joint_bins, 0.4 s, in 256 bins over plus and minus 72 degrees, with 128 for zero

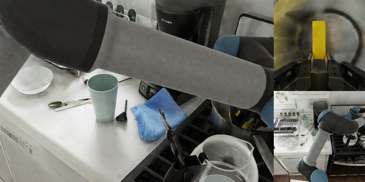R joints -213 -50 74 -107 -79 -82, 686 -232 87, 1 22 -98, 74 -65 -14, 27. Camera 68 -519 684, 52 60 -61, 75 -66 0

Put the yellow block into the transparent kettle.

128 122 113 149 127 128 0
